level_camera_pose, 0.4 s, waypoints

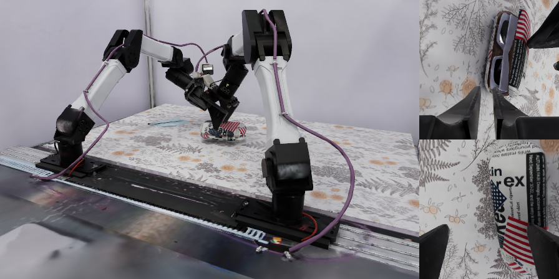R 33 302 1040, -47 86 20, 37 -2 93, 83. L -18 284 1190, 81 46 -37, -1 -61 -79, 12. Camera 383, 0 33 94, 100 0 0
R508576510453586520537498593083 L495571548581546463499439421012

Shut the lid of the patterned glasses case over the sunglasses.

R508584510451586516536502593084 L495571548581546464500439421011
